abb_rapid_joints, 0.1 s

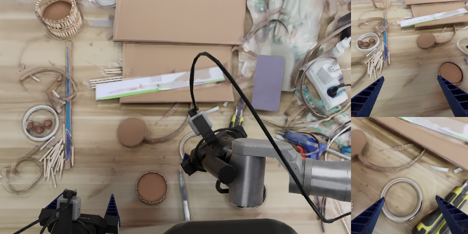R joints -52 -43 75 -108 -27 60 -34, 361 -55 30, 43 26 -87, 53 -85 0, 102. L joints 50 17 -12 -140 12 29 93, 237 216 104, 79 -13 -60, -15 -99 2, 103. Camera 133 25 1136, 26 -1 -97, -4 -100 0
T_ROB_R: MoveAbsJ [-51.9,-42.8,75.4,-107.8,-26.7,60.0,-33.8], vmax, fine, tool0;
T_ROB_R: g_MoveTo 102.1;
T_ROB_L: MoveAbsJ [49.8,17.4,-11.9,-140.1,11.6,28.5,93.3], vmax, fine, tool0;
T_ROB_L: g_MoveTo 103.4;

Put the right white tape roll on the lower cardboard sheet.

T_ROB_R: MoveAbsJ [-51.7,-41.6,75.2,-108.2,-26.5,61.7,-32.6], vmax, fine, tool0;
T_ROB_R: g_MoveTo 103.2;
